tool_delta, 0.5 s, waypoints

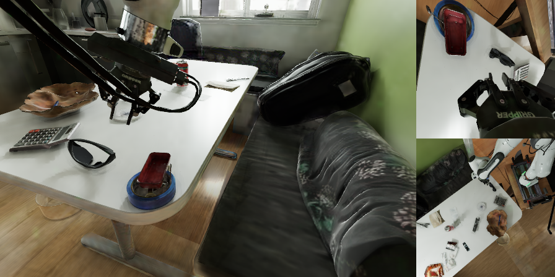R -197 206 434, -39 92 -3, -92 -39 -5, 35. Camera 317, 2 51 86, 100 -3 0

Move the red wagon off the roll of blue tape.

R582413470545498509499
